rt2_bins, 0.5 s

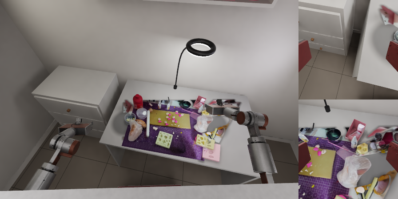R 622 -434 299, 74 -1 -67, -2 -100 -1, 84. L 549 416 236, 72 0 -69, -1 -100 -1, 84. Base. Camera 63 -2 1053, 64 -1 -77, -2 -100 -1

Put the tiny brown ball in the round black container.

0 128 128 128 128 128 128 0 128 128 128 128 128 128 0 148 126 135
